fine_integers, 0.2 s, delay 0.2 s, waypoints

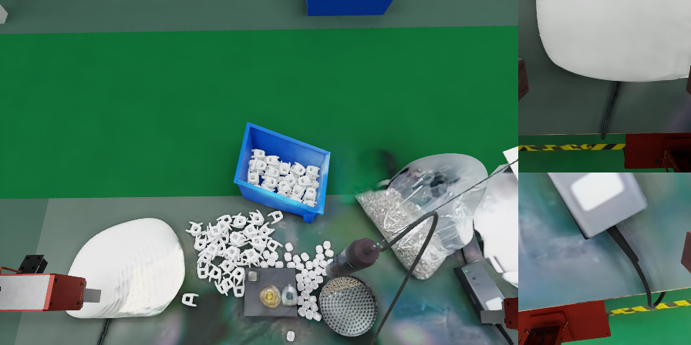R 355 -371 82, 0 1 -100, -18 -98 -1, 94. L 404 397 137, 2 -3 -100, 0 -100 3, 94. Camera 371 68 739, 38 1 -92, -1 -100 -1
35483,-37119,8236,-31153,2871,85,9400,40392,39687,13706,31094,3,359,9398

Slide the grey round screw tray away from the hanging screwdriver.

41629,-22876,10984,-28888,10521,1894,9400,40492,39765,13906,31094,3,359,9398
